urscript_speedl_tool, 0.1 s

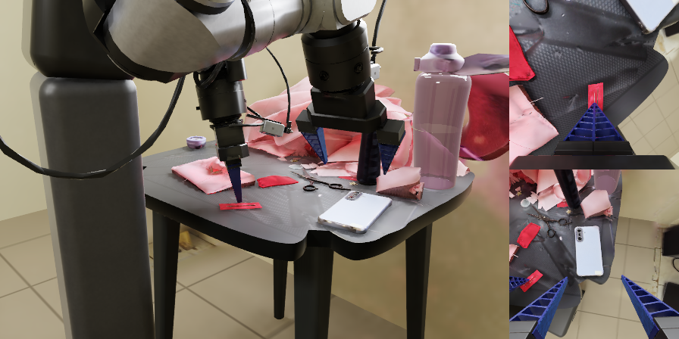R 164 210 721, 28 87 41, 82 0 -57, 102. L -29 313 831, 22 96 -16, 13 -20 -97, 1. Camera 330, 0 29 96, 100 0 0

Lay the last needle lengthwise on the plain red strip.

speedl(in_tool([0.000, 0.000, 0.000, 0.00, 0.00, 0.00]), a=5) # right
rq_move(0) # right
speedl(in_tool([-0.001, 0.004, -0.004, 0.03, 0.05, -0.04]), a=5) # left
rq_move(222) # left
